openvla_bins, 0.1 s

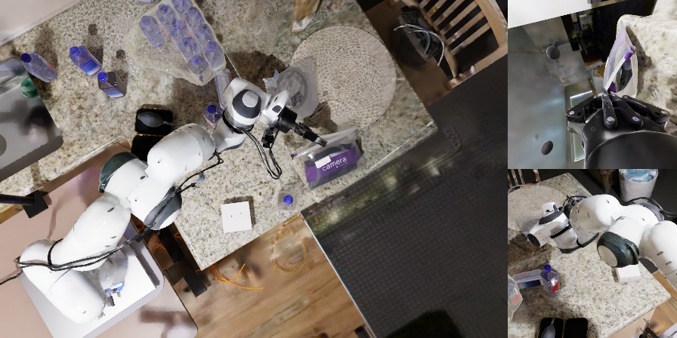R 218 -85 1370, 86 50 10, 0 -20 98, 3. Camera 1570, 0 -11 -99

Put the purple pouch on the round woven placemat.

128 128 129 127 128 128 0
